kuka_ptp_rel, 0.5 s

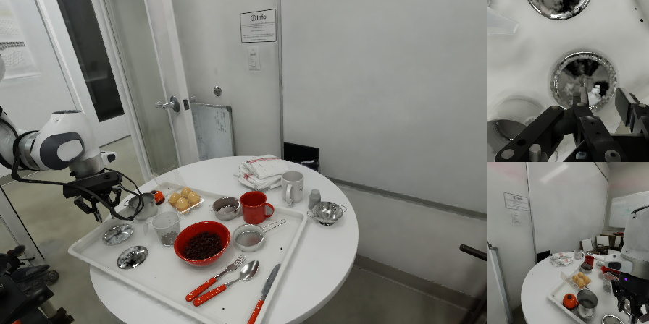R joints 40 31 -9 -130 13 160 -39, 447 252 101, -2 0 -100, -85 52 2, 30. Camera 149 -517 598, 72 52 -46, 54 -84 -9

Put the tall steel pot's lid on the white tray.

PTP_REL {A1 -0.34, A2 1.26, A3 0.26, A4 1.60, A5 -0.29, A6 -0.43, A7 0.20}
GRIP(30.4)
